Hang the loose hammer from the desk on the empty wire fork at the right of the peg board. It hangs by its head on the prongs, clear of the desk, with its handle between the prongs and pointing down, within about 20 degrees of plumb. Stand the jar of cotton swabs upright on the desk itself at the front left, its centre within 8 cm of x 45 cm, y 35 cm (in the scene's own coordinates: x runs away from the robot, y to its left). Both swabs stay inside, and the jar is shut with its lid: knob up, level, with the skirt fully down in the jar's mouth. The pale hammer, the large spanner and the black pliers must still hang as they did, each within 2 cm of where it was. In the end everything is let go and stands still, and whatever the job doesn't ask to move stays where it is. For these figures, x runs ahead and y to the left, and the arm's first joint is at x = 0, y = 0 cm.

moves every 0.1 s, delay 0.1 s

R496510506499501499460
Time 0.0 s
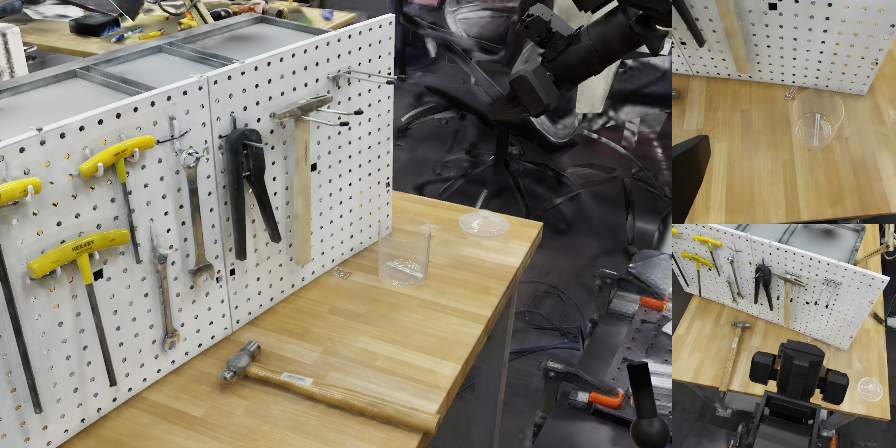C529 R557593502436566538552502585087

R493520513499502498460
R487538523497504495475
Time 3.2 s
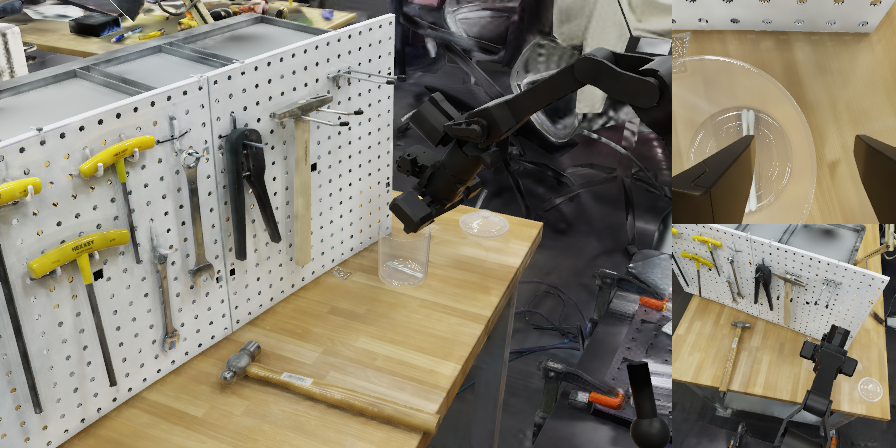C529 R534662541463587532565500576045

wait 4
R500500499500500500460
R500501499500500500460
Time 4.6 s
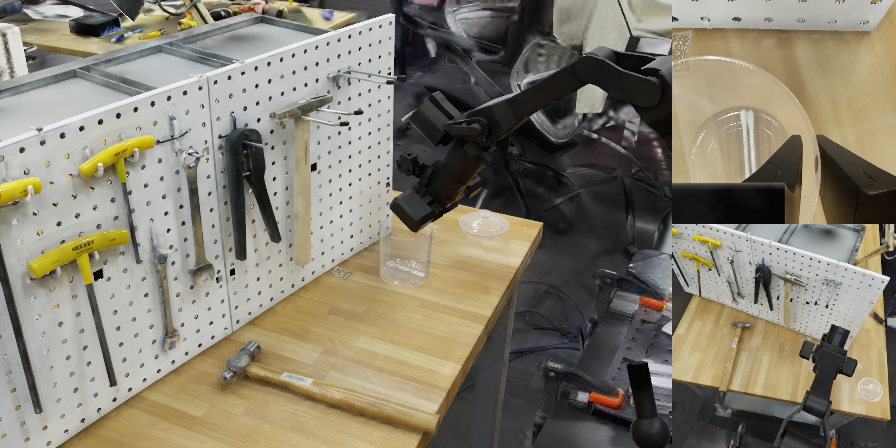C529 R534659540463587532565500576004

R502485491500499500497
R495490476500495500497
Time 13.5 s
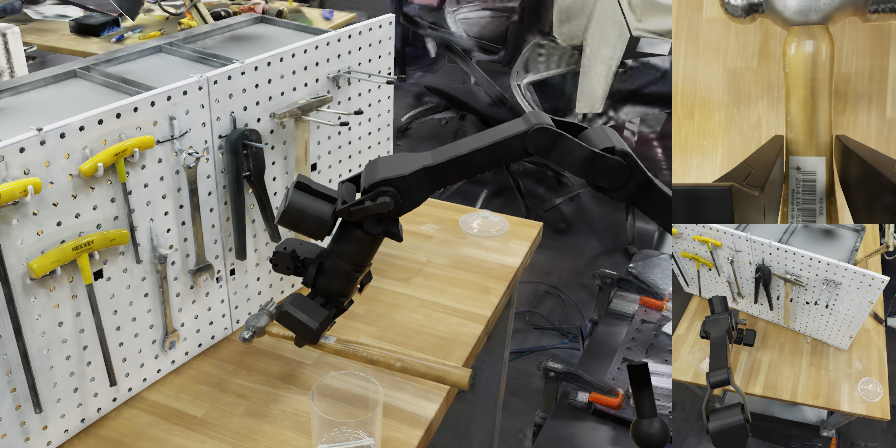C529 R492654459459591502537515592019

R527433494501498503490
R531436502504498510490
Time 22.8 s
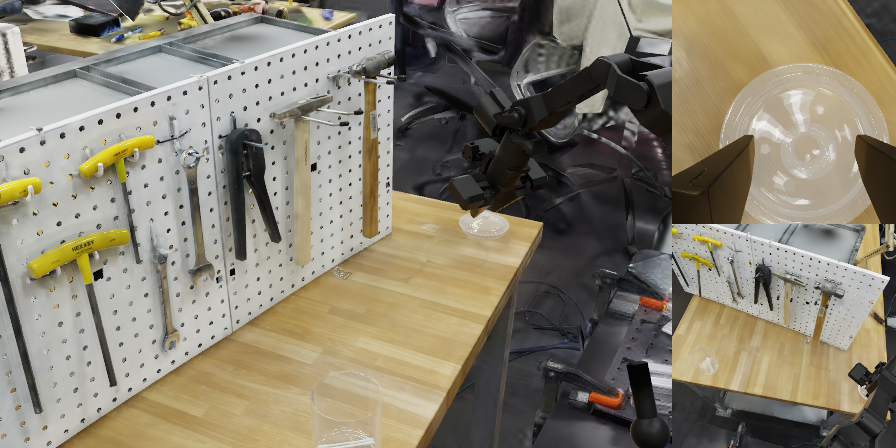C529 R569674574481592535588500548046

hold
hold
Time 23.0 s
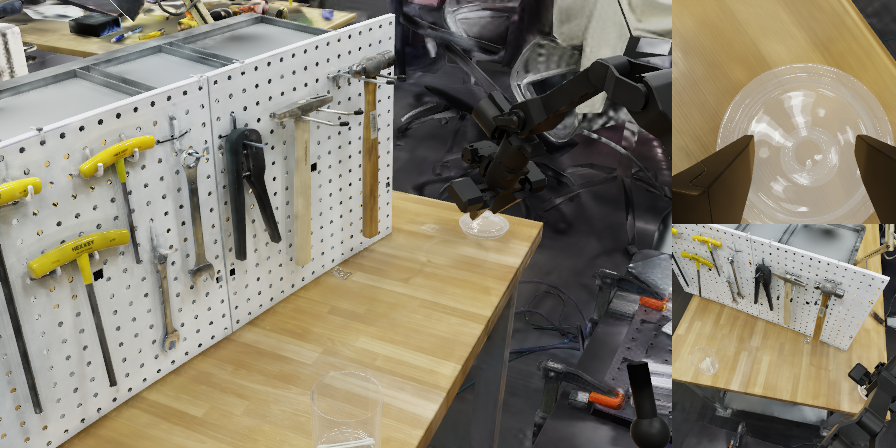C529 R569675574481592535588500548046

hold
hold
R501500500500500500460
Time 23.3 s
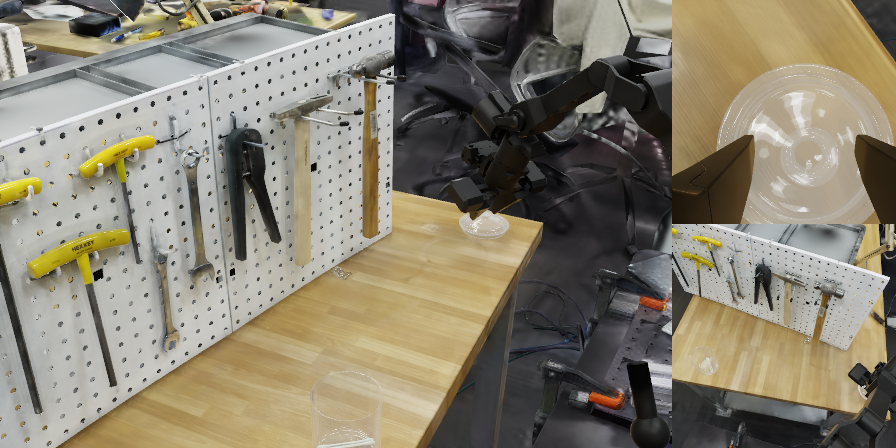C529 R569675574481592535588500548046

R500500500500500499460
R500500500500500500469
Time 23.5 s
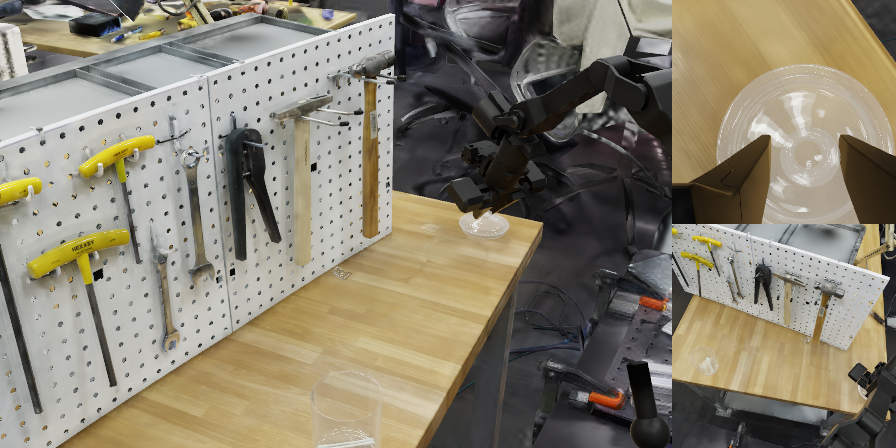C529 R569674575481591535588500548017

R500501500499500500483
R500502499499500500484
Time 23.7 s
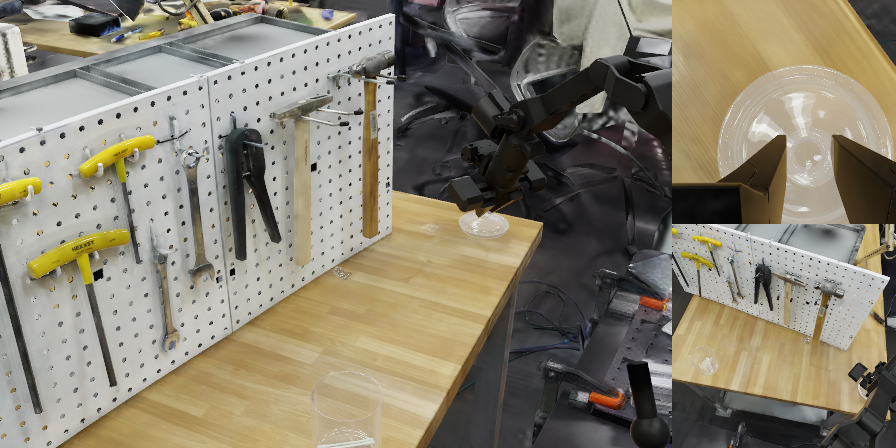C529 R569674575481592535588500548017

R500500500500500500484
R498490495
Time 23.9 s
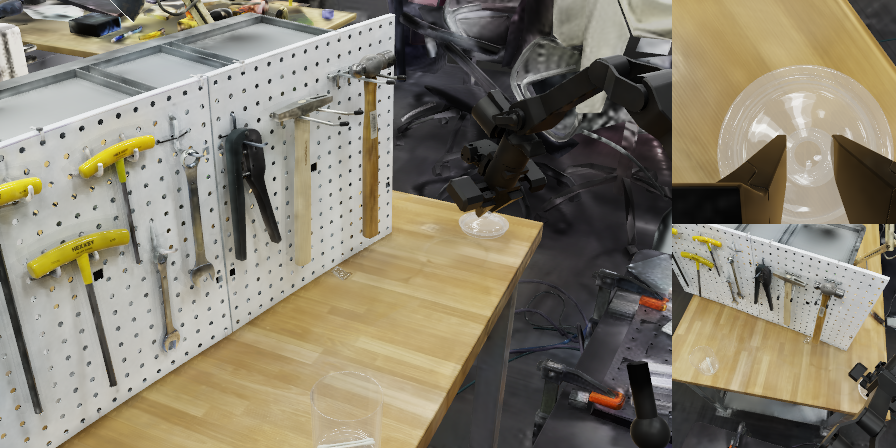C529 R569674575481592535588500548017

R496480491
R489468478500498500490
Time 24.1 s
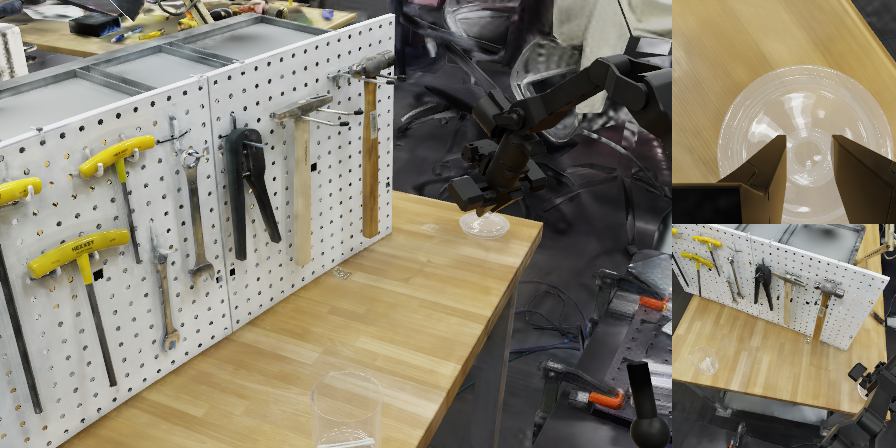C529 R568671573481592534588500548017

R482461468500495500490
R475471454500491500490
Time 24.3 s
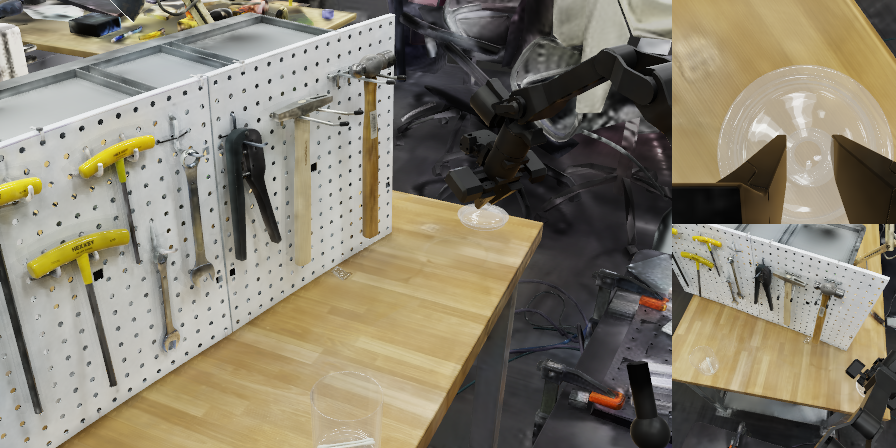C529 R565664567480592534586500551017

R471481446500488500490
R469487441500486500490
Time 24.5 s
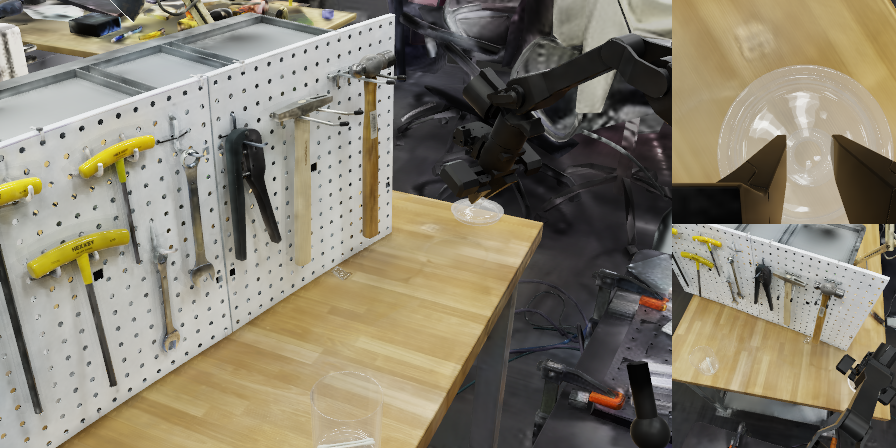C529 R559660556478592532582500558017

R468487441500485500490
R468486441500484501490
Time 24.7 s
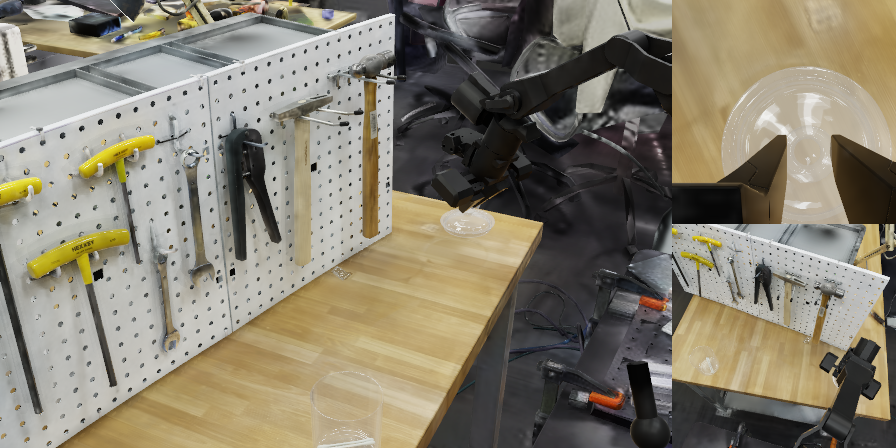C529 R553657544474592530575500566000

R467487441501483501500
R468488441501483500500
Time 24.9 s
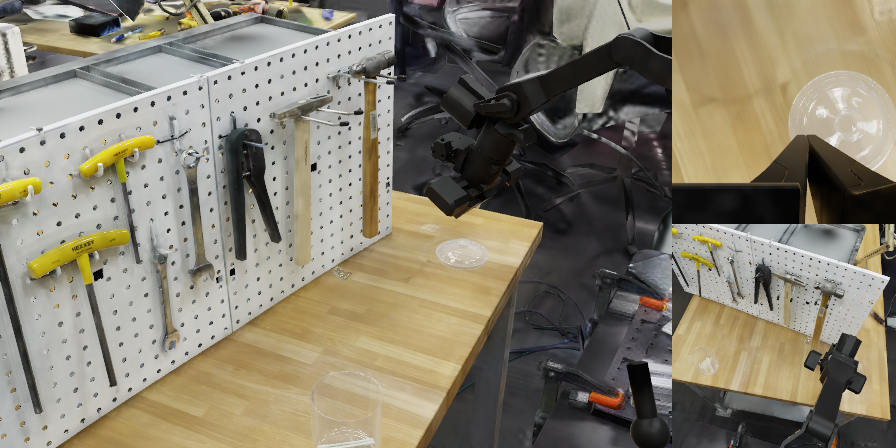C529 R547654532471592527567500574000

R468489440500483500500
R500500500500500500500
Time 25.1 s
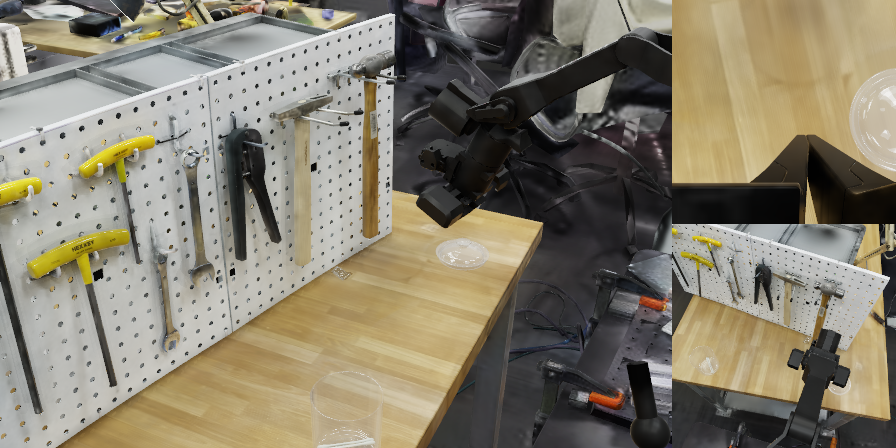C529 R541652520468592523558500581000

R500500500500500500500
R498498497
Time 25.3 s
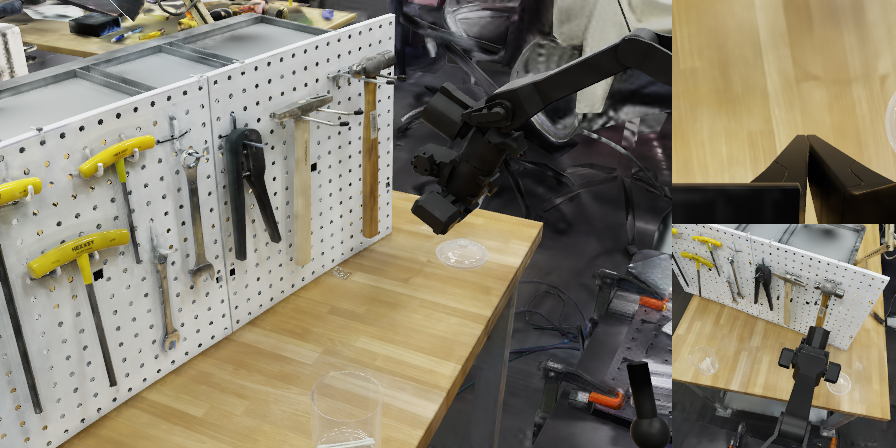C529 R544653525470592525562499578000

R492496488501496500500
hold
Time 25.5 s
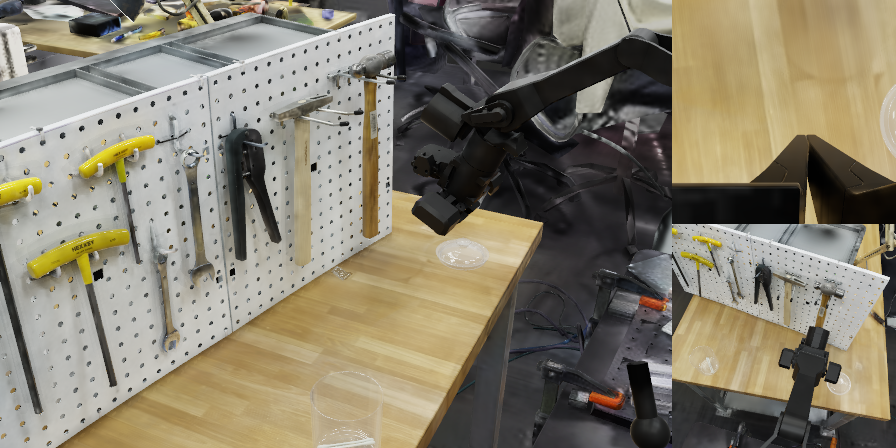C529 R540652519468592522557500582000

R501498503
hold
